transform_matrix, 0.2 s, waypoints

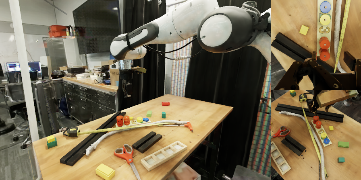R 723 -4 174, -1 -1 -100, -89 45 0, 57. Camera 130 478 406, 71 -66 -24, -69 -73 -4
matrix: -0.449 -0.894 -0.008 0.723 -0.894 0.449 -0.009 -0.004 0.012 0.004 -1.000 0.174; gripper: 0.057

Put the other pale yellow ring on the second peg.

done
